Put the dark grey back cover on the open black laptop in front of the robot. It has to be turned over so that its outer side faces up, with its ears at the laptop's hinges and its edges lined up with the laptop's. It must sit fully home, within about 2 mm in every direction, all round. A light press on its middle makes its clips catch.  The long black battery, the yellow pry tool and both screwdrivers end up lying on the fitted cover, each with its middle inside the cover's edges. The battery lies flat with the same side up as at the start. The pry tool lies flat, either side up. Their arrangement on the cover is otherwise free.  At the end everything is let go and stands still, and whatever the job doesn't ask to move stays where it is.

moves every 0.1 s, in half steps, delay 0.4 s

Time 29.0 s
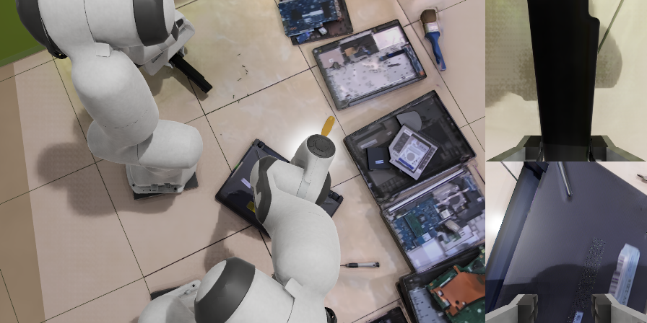C581 R541767273491597476473475407043e511629216 L454767379523595480570498571034e452620330

R482542482517484496500 L589482471497542503490
R495540493511490496500 L588482466497542503490
R500538502506496499500 L586480464499542504490
R502534511 L583480459499542504490
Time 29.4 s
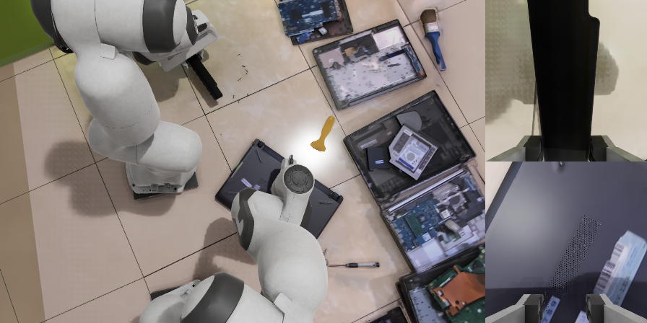C581 R533769268498600494485493401034e508625212 L468767377518595475585498553034e457620330

R503532513 L581480457499542504490
R505530513 L577480452499544504490
R507532516 L573480449499544504490
R507528516 L568480444501544504490
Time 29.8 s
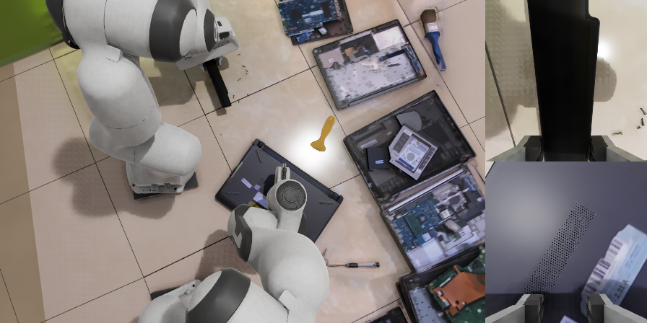C581 R531773264499600499490499400034e509626212 L482767373512595471594499533034e461620328

R507526516 L565478439501544504490
R507524516 L560478436502544502490
R507524516 L557478431502546502490
R510498510500496500500 L549478427502546502490
